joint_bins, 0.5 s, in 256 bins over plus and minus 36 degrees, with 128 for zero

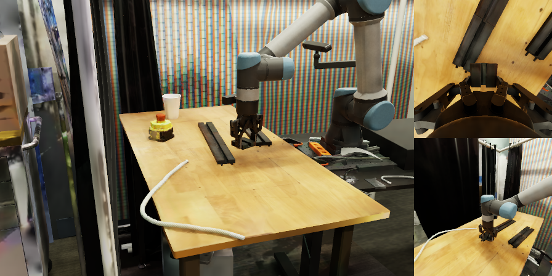R joints -172 -78 114 -126 -90 68, 482 201 68, 0 0 -100, -87 -49 1, 60. Camera 836 1434 530, -16 -93 -33, -98 17 0

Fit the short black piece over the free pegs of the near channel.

101 88 190 104 129 185 59
